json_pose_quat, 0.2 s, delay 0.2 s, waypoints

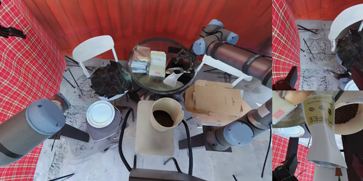R 406 -293 208, -52 48 -71, -68 -73 0, 88. L 379 633 429, 49 1 -87, 2 -100 0, 87. Camera -141 -25 946, 44 2 -90, 7 -100 1
{"right": {"position": [0.406, -0.293, 0.208], "rotation": [0.138, -0.860, 0.341, 0.355], "gripper": 0.088}, "left": {"position": [0.379, 0.633, 0.429], "rotation": [0.002, -0.967, -0.009, -0.253], "gripper": 0.087}}

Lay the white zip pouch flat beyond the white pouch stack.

{"right": {"position": [0.393, -0.282, 0.193], "rotation": [0.139, -0.859, 0.342, 0.356]}}
